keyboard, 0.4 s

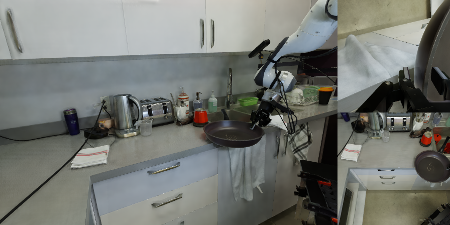R 471 354 883, -48 87 -10, -85 -50 -19, 38. Camera 573, -2 25 97, 100 7 0

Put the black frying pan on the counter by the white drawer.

> x4
